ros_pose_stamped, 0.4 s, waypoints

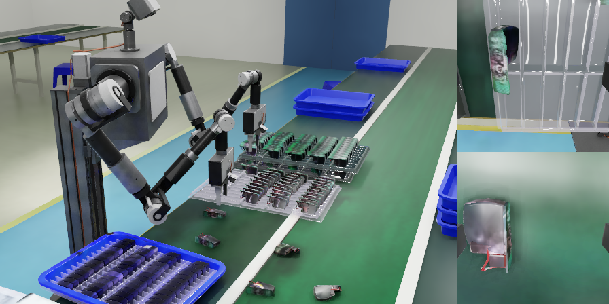R 331 -123 97, 0 1 -100, -19 -98 -1, 69. L 419 272 153, -1 0 -100, -29 -96 0, 74. Camera 528 -1777 873, -10 93 -34, 99 10 0
right_pose: {position: {x: 0.3315, y: -0.1225, z: 0.0973}, orientation: {x: -0.996, y: 0.093, z: -0.002, w: 0.005}}
right_gripper: {position: 0.0691}
left_pose: {position: {x: 0.4189, y: 0.2722, z: 0.1527}, orientation: {x: 0.989, y: -0.145, z: -0.007, w: 0.001}}
left_gripper: {position: 0.0740}

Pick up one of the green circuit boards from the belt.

right_pose: {position: {x: 0.3201, y: -0.0702, z: 0.0896}, orientation: {x: -0.994, y: 0.107, z: 0.000, w: 0.002}}
right_gripper: {position: 0.0687}
left_pose: {position: {x: 0.4115, y: 0.2442, z: 0.1469}, orientation: {x: 0.985, y: -0.172, z: -0.002, w: 0.001}}
left_gripper: {position: 0.0706}
